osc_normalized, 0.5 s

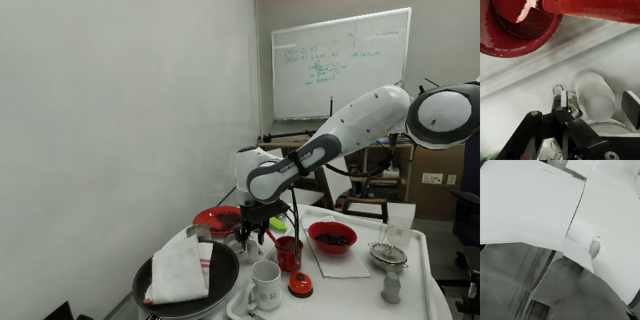R 771 -12 58, 0 0 -100, 42 91 0, 57. Camera 397 580 546, 55 -80 -25, -83 -55 -6

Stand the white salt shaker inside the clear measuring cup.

[0.005, 0.003, -0.001, 0.000, 0.000, 0.000, -0.37]
